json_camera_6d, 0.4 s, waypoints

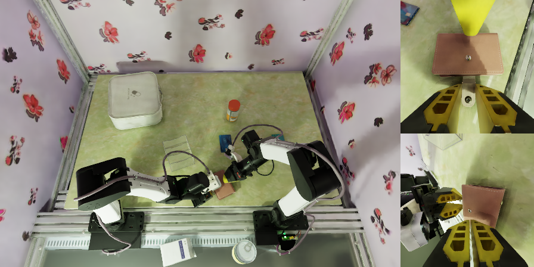R 104 185 959, -70 59 41, 58 14 80, 0. L 29 230 974, 54 18 82, 42 79 -45, 20. Camera 972, 0 -50 -87
{"right": {"position": [0.104, 0.185, 0.959], "rotation": [-0.419, -0.795, 0.439, 0.582, 0.136, 0.802], "gripper": 0.000}, "left": {"position": [0.029, 0.230, 0.974], "rotation": [0.729, -0.586, -0.354, 0.417, 0.791, -0.448], "gripper": 0.020}}

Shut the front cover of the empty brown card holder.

{"right": {"position": [0.104, 0.190, 0.963], "rotation": [-0.428, -0.783, 0.451, 0.585, 0.141, 0.799], "gripper": 0.000}, "left": {"position": [0.029, 0.230, 0.973], "rotation": [0.726, -0.585, -0.360, 0.417, 0.792, -0.447], "gripper": 0.014}}
